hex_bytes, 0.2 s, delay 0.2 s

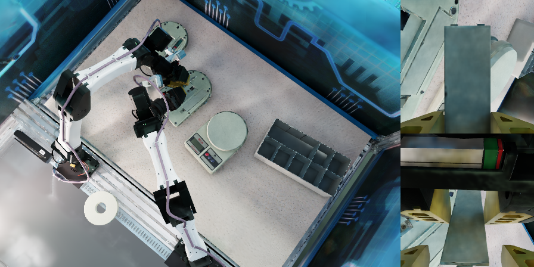R -81 1120 399, 53 50 69, 68 -73 1, 43. L -60 1138 438, 69 65 -33, 68 -74 -4, 28. Camera 1281, 0 98 22, 100 0 0

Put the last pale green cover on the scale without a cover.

7918486D68257CA82D87480280D7897F880180BBBE
